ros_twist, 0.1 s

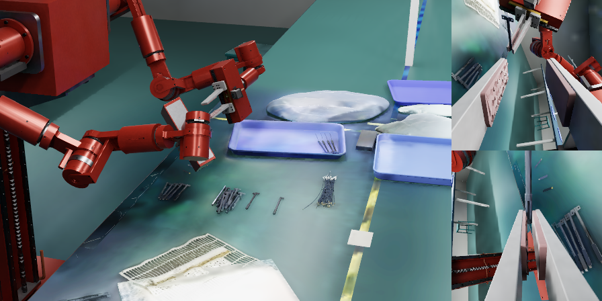R 373 -75 134, -40 73 -54, 61 -23 -76, 4. L 393 87 178, -17 -98 -9, -34 -2 94, 33. Camera 970 -1670 831, -27 88 -39, 96 29 0

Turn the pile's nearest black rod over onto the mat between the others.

right_twist: {linear: {x: -0.056, y: 0.056, z: 0.047}, angular: {x: 0.60, y: 0.54, z: -0.33}}
right_gripper: {position: 0.000}
left_twist: {linear: {x: -0.011, y: -0.137, z: 0.017}, angular: {x: -0.21, y: -0.05, z: -0.06}}
left_gripper: {position: 0.032}
